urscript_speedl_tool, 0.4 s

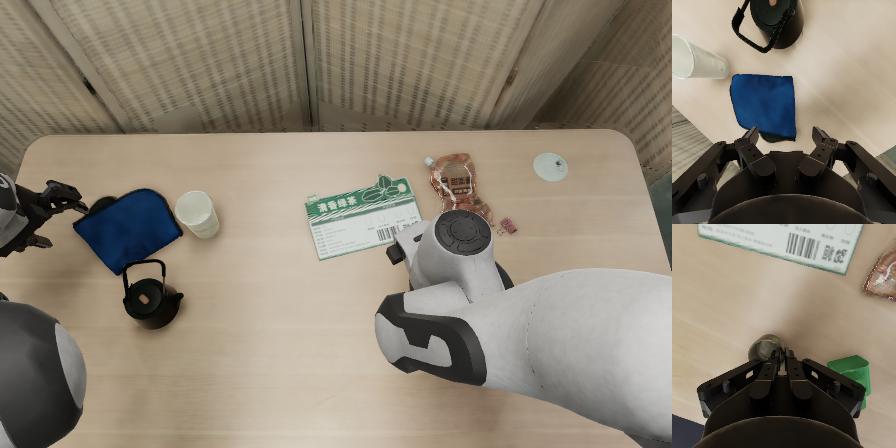R 150 859 226, 0 100 -1, 89 0 47, 7. L -519 799 358, 18 97 15, -73 23 -64, 85. Camera 903, -1 91 41, 100 1 0

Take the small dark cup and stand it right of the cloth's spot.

speedl(in_tool([0.000, 0.000, 0.000, 0.00, 0.00, 0.00]), a=5) # right
rq_move(254) # right
speedl(in_tool([0.000, 0.000, 0.001, 0.00, 0.00, 0.00]), a=5) # left
rq_move(1) # left
